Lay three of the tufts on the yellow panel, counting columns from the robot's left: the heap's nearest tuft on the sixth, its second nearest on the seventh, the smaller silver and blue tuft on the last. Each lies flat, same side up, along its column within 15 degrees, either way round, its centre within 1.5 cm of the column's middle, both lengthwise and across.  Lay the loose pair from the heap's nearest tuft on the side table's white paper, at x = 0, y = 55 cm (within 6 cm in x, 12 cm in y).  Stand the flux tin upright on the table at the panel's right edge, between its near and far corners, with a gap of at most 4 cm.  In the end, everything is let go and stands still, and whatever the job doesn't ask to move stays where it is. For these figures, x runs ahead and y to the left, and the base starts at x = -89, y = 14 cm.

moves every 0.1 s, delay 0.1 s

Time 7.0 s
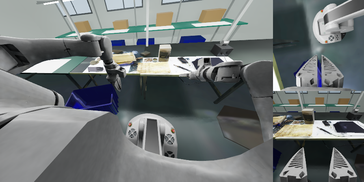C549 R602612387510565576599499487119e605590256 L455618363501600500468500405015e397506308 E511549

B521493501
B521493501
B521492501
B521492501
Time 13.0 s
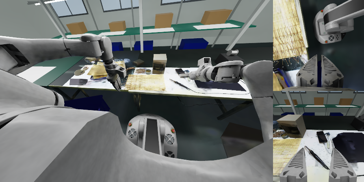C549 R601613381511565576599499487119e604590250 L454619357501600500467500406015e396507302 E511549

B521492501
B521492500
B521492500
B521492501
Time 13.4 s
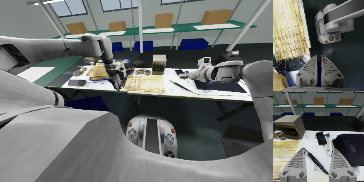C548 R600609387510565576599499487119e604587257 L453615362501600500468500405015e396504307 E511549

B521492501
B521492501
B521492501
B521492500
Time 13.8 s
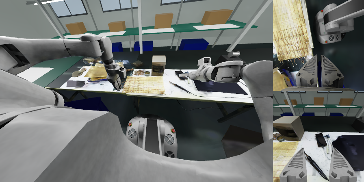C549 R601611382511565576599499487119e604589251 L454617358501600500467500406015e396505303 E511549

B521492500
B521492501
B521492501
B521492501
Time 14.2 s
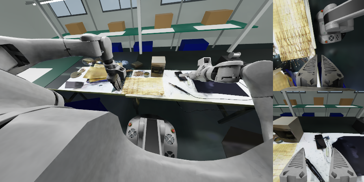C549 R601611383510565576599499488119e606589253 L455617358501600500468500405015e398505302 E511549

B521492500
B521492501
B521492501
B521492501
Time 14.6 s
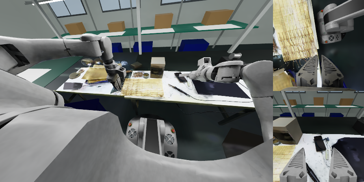C548 R600612385510565576599499487119e603590254 L453618360501600500468500405015e395506305 E511549

B521492501
B521492500
B521492500
B521492501
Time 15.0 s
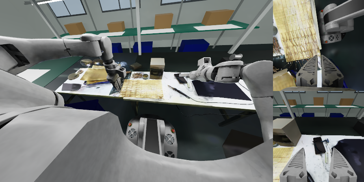C549 R598612384510565576599499487119e601590253 L451618360501600500467500405015e393506305 E511549

B521493501
B521492501
B521492501
B521492501
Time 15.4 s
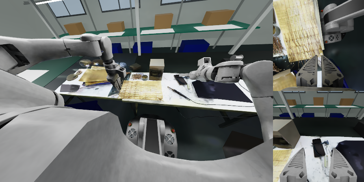C548 R603610384510565576599499487119e607588253 L457616360501600500467500405015e399504305 E511549

B521492500
B521492501
B521492501
B521492500
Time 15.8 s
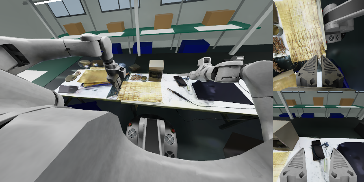C549 R603612379510565576599499487119e607590248 L457618354501600500468500405015e399507299 E511549

B521492501
B521492501
B521492500
B521492500
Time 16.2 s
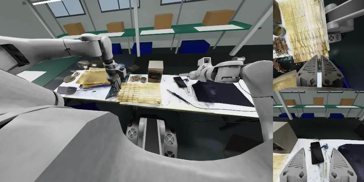C549 R603611383511565576599499487119e606588252 L456617359501600500467500406015e398505304 E511549

B521492501
B521492501
B521492501
B521492501
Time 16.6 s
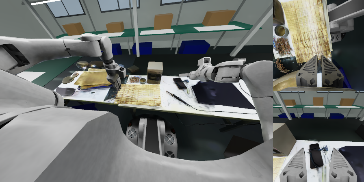C549 R604609382511565576599499487119e607586251 L457614358501600500467500405015e399503303 E511549

B521492500
B521492501
B521492501
B521492501
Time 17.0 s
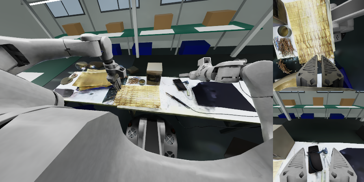C549 R601611382511565576599499486119e604589251 L454617359501600500467500406015e396505304 E511549

B521492501
B521492500
B521492500
B521492501
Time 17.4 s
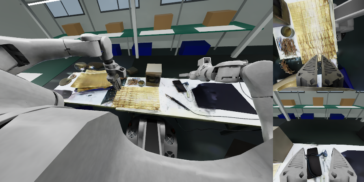C549 R599612384510565576599499488119e604590253 L453618358501600500468500405015e395506302 E511549

B521492501
B521492501
B521492501
B521492500
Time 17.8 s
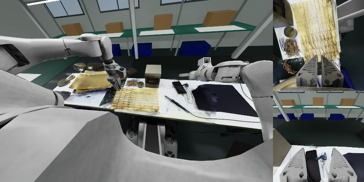C549 R600612381510565576599499487119e604590250 L453618356501600500468500405015e395506301 E511549

B521492500
B521492501
B521492501
B521492501
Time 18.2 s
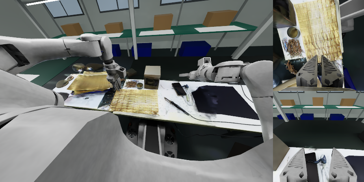C548 R601610386510565576599499487119e604588255 L454616361501600500468500405015e396504306 E511549

B521492501
B520492501
B520492500
B521492500
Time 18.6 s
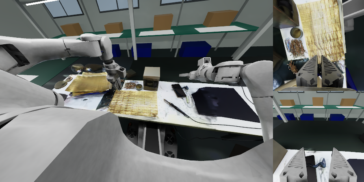C548 R604611386511565575599499486119e606588255 L457617363501600500467500406015e399505308 E511549

B521492501
B521492501
B516494501
B511495500
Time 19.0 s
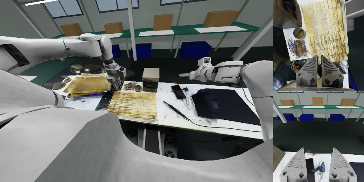C549 R602612385510565576599499487119e606589254 L455617360501600500468500405015e397506304 E511549

B507497500
hold
hold
hold
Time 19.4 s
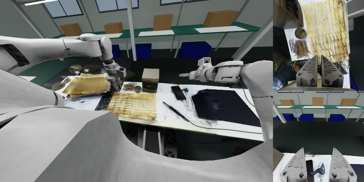C548 R597611386509565576599499488119e603588256 L451616360501600500469500405015e395505305 E511549

hold
L501504506500498501500
L501508511500497501500
L503517521499493500500
L503524530499489500500e525497527
L503527533499489501500e529498530
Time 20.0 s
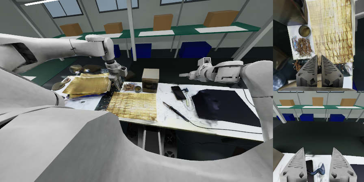C548 R597611386509565576599499488119e603588256 L451624370500600499480499402015e401505312 E511549

L504521539501489501500
L504519527500492500500
L502516513498495500500
L502508505
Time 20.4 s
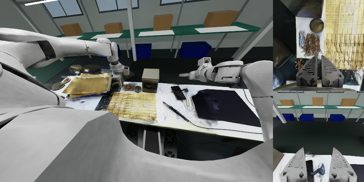C548 R597611386509565576599499488119e603588256 L452630381500600500491500400015e408506319 E511549

L502504500e506497504
L502502499e503495502
L502497503
L502498501
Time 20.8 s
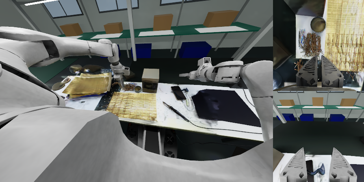C548 R597611386509565576599499488119e603588256 L452631381500600499491499400015e410506321 E511549

hold
hold
L509505498500499500500
L517510497500497500500
L518516496
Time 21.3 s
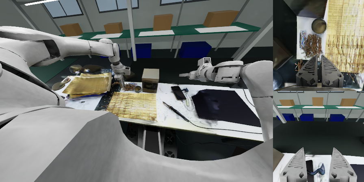C548 R597611386509565576599499488119e603588256 L457633381500600499493500400015e412507322 E511549

L515520495500498500500
L508517496
L502513497
L500507499500500500485
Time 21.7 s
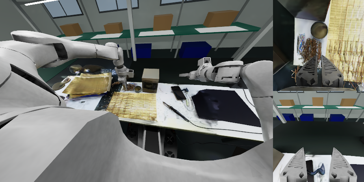C548 R597611386509565576599499488119e603588256 L460638380500600500495500400009e414509324 E511549

L500502499500500500485
Le503495501
Le502495501
L501498503
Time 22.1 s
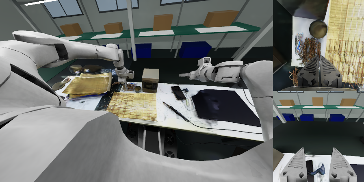C548 R597611386509565576599499488119e603588256 L460639379501600499495499400002e415509325 E511549

L500499502
hold
hold
L499491500
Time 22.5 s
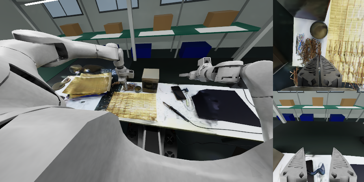C548 R597611386509565576599499488119e603588256 L460638379501600499494499400002e414508324 E511549

L500481501
L493475495501499501499
L486474489
L474482475501496502499
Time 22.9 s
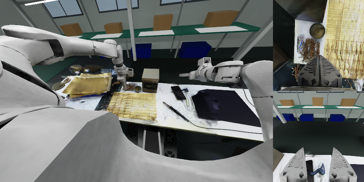C548 R597611386509565576599499488119e603588256 L456630374499600499495499400002e409505319 E511549

L463491463501493503499
L456496456500492503499
L455495455501492503499
L452495458501489504499
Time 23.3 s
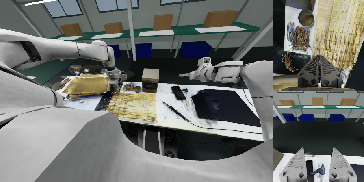C548 R597611386509565576599499488119e603588256 L438629356493600499506499400002e397504306 E511549

L451495462500486504499e471503458
L448495471500483504499e476505460
L447492484502481504499
L446494491501478504499
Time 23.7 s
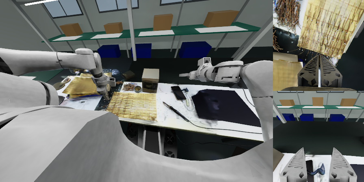C548 R597611386509565576599499488119e603588256 L418630342487599494526497403002e388506294 E511549

L447492501502475503499
L445489509502474504499
L445486514502475504499
L444496499498475504499
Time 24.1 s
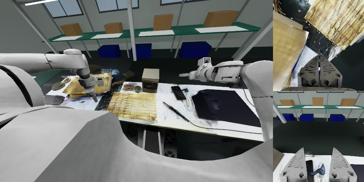C548 R597611386509565576599499488119e603588256 L392628341484598487561500421002e386505289 E511549

L446499496497475504499
L456510493497480503499
L465521489496485502499e507498516
L481526489496492501499e508499517
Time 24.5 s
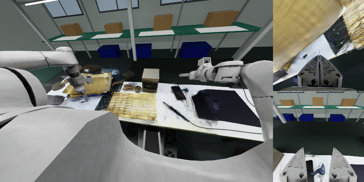C548 R597611386509565576599499488119e603588256 L378632339486597481579499439002e387504291 E511549

L490522498
L498519494
L499514493
L501506497
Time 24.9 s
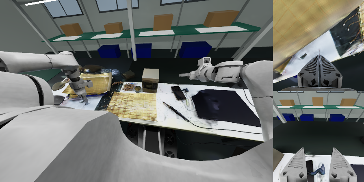C548 R597611386509565576599499488119e603588256 L375638339484597480580500440002e389505295 E511549

L501503497e503495503
L501501499e503494503
L501497503
L502498502
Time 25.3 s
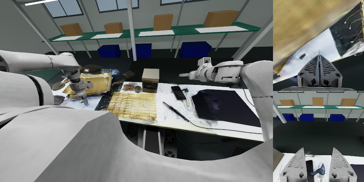C548 R597611386509565576599499488119e603588256 L375639338484597479580500440002e390504296 E511549

hold
hold
hold
hold
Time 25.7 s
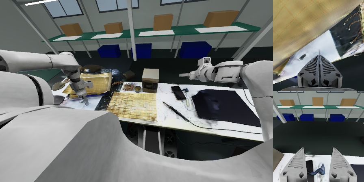C548 R597611386509565576599499488119e603588256 L375639338485597479580500440002e390504296 E511549

hold
hold
L500500500500500500517
L500500500500500500517
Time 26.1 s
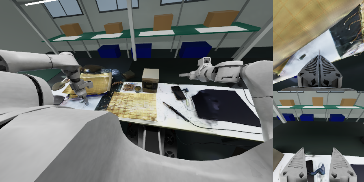C548 R597611386509565576599499488119e603588256 L375639338485597479580500440006e390504296 E511549

L500491500500500500512
L500481500
L508476506502503500500e499483491
L517475508503505499500e500481490
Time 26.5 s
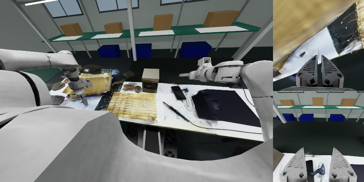C548 R597611386509565576599499488119e603588256 L377633336484596478579499438017e389501294 E511549

L535480513505511497507
L549489512506516496507
L556494510506519496508
L559495508505520496506e502492501
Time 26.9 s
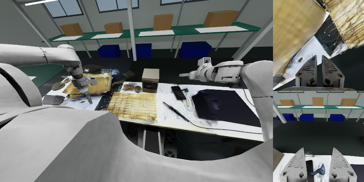C548 R597611386509565576599499488119e603588256 L394629339486598487565499424024e389498292 E511549

L559496508504520495508e506489507
L559497507503520494506
L559500508503519493511
L559501510503518492509
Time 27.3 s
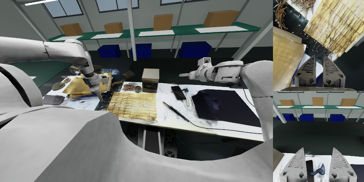C548 R597611386509565576599499488119e603588256 L422627346493600498539501408036e391494295 E511549

L557502514502517490515
L556502518502516489512e513490517
L554501524502514487518e514492517
L553500530502513487513
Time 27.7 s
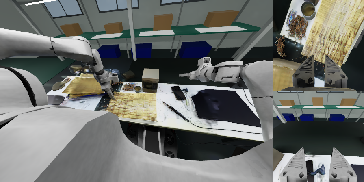C548 R597611386509565576599499488119e603588256 L445626356511599502518500402057e396492301 E511549

L552501529501512486518
L551504526500513486514
L550503527500513486519
L551504527499512486514
